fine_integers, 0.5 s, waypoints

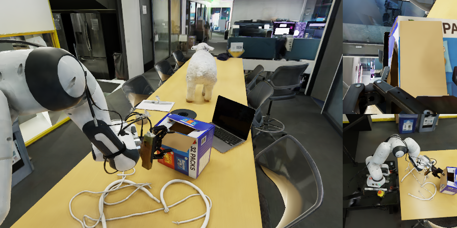R 720 -44 194, 72 -66 -20, -21 6 -97, 88. Camera -7 -272 706, 85 27 -44, 30 -95 -1
71975,-4438,19372,-9547,19117,-16315,8820

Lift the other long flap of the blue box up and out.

74434,-4791,18454,-9890,19276,-16198,8786
